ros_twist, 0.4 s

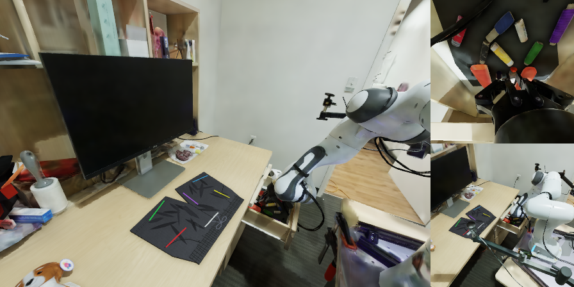R 443 -355 -182, 44 2 -90, -8 100 -1, 25. Camera 277 390 526, 49 -75 -45, -82 -57 6

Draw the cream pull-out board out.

twist: {linear: {x: -0.027, y: 0.002, z: 0.059}, angular: {x: 0.00, y: 0.03, z: -0.01}}
gripper: {position: 0.029}
